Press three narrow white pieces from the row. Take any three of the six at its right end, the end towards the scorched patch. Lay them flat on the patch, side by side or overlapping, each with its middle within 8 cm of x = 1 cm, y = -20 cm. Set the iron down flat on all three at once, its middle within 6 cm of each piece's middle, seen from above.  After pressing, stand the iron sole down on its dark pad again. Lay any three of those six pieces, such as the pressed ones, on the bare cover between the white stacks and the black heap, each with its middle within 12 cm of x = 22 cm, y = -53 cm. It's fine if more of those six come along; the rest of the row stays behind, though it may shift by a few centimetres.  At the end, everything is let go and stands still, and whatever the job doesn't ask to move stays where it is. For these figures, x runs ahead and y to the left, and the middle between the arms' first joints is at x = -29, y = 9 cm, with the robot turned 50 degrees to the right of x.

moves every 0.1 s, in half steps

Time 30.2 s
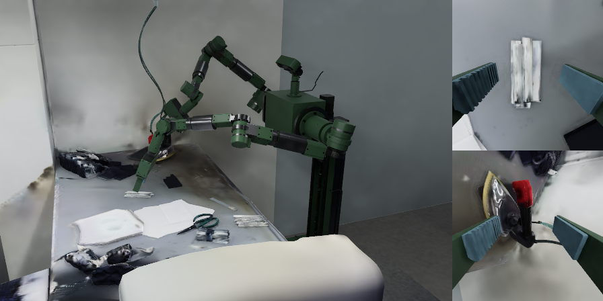C520 R421651752437564544443423530072e478561789 L407685656460592504510500600083e514608627

L543426493500502500506
L530454494
L515478495
L503494499
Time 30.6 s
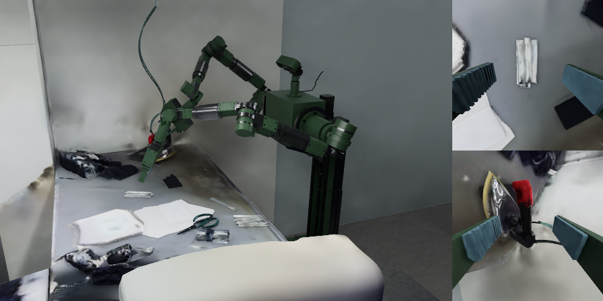C520 R421651752437564544443423530072e478561789 L412675655460591505510500599086e518596621

hold
hold
hold
hold
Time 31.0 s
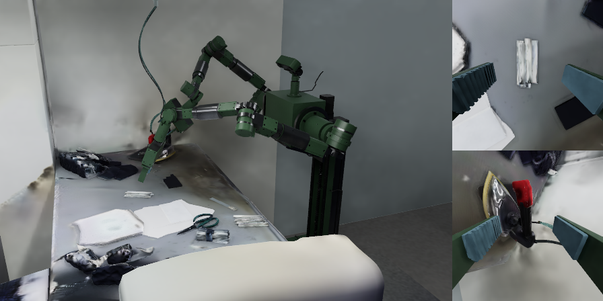C520 R421651752437564544443423530072e478561789 L412675655460591505510500599086e518596621

hold
hold
hold
hold
